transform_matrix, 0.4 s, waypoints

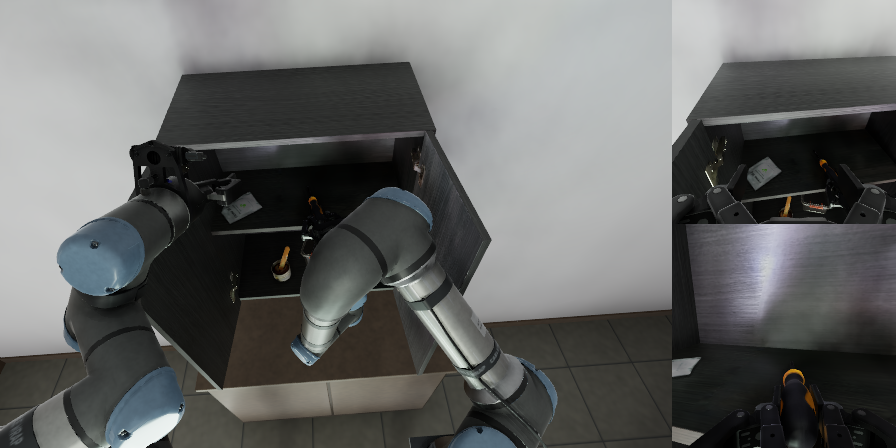R 654 -20 362, 97 24 -7, 24 -97 0, 31. L 457 160 699, 88 -12 -45, -14 -99 0, 88. Camera -44 -53 1156, 63 -2 -78, -6 -100 -3
right matrix: 0.069 0.243 0.968 0.654 0.016 -0.970 0.242 -0.020 0.997 -0.001 -0.071 0.362; gripper: 0.031
left matrix: 0.448 -0.139 0.883 0.457 -0.062 -0.990 -0.124 0.160 0.892 0.001 -0.452 0.699; gripper: 0.088

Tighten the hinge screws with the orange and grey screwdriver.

right matrix: 0.069 0.243 0.968 0.649 0.016 -0.970 0.242 -0.019 0.997 -0.001 -0.071 0.389; gripper: 0.013
left matrix: 0.448 -0.140 0.883 0.457 -0.063 -0.990 -0.125 0.160 0.892 0.000 -0.452 0.699
